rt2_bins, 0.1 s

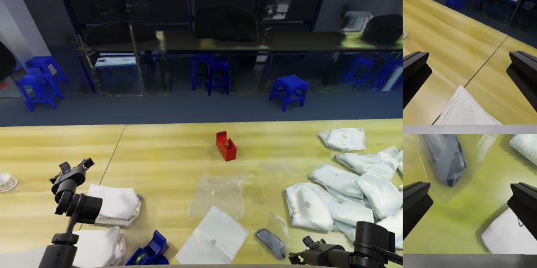R 380 -380 127, 39 1 -92, 35 -93 14, 75. L 639 539 332, 75 48 -46, 59 -79 13, 76. Base. Camera 118 1 962, 76 0 -66, -1 -100 -1

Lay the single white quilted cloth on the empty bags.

0 128 128 128 128 128 128 0 104 155 86 112 144 149 1 128 128 128
